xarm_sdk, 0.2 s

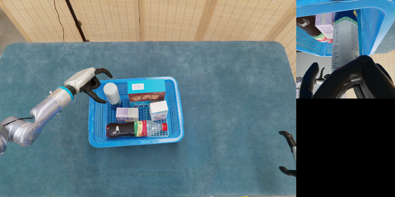R 319 -436 187, 38 44 -82, 89 9 46, 102, tips -42 69 132, -47 155 128, -45 78 79, -57 79 65, -69 78 49. L 533 141 165, -10 -86 -51, 99 -12 0, 92, tips 20 72 136, 32 152 136, 36 77 86, 48 79 70, 62 79 57. Camera 214 -17 842, 39 1 -92, 2 -100 0
right.set_servo_cartesian([318.6, -435.9, 187.0, 150.9, -20.7, 106.8])
right.set_gripper_position(850)
right.move_thumb(-42.1, 68.9, 131.7)
right.move_index(-47.4, 155.0, 127.6)
right.move_middle(-44.8, 78.0, 79.2)
right.move_ring(-56.9, 78.9, 64.6)
right.move_little(-68.9, 78.4, 49.4)
left.set_servo_cartesian([533.4, 141.3, 164.9, -180.0, 59.5, 83.1])
left.set_gripper_position(784)
left.move_thumb(20.3, 71.6, 136.1)
left.move_index(32.0, 151.7, 136.4)
left.move_middle(35.6, 77.4, 86.1)
left.move_ring(47.7, 78.7, 70.0)
left.move_little(62.1, 79.2, 57.2)

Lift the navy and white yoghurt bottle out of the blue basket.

left.set_servo_cartesian([533.4, 135.8, 150.8, -180.3, 59.7, 82.9])
left.set_gripper_position(761)
left.move_thumb(20.3, 71.4, 136.2)
left.move_index(32.0, 151.8, 136.3)
